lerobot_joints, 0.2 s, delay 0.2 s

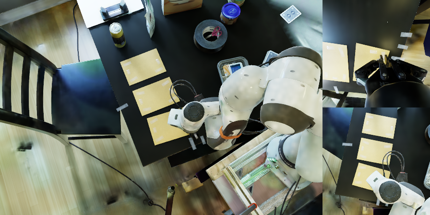R joints 28 26 7 -149 -30 173 -24, 307 270 25, 0 -1 -100, -100 0 0, 13. Camera 152 485 1383, 22 -12 -97, -54 -84 -1
{"j1.pos": 28.3, "j2.pos": 25.6, "j3.pos": 6.9, "j4.pos": -149.1, "j5.pos": -30.0, "j6.pos": 173.4, "j7.pos": -24.3, "grip.pos": 15}

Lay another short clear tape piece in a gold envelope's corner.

{"j1.pos": 29.0, "j2.pos": 27.0, "j3.pos": 6.9, "j4.pos": -147.5, "j5.pos": -28.8, "j6.pos": 172.9, "j7.pos": -24.5, "grip.pos": 4}
